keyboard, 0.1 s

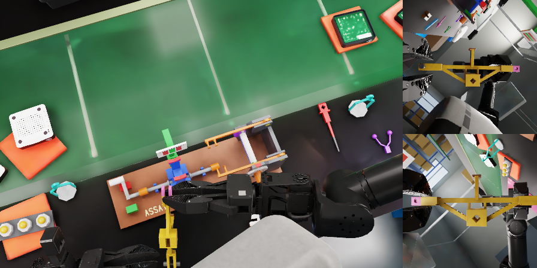R -64 837 125, -100 2 0, -1 -69 -73, 14. L -104 961 8, 96 -21 17, -2 -69 -73, 23. Camera 1142, 0 96 29, 100 0 0

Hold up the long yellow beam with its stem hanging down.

R> x14 L> a1 r9
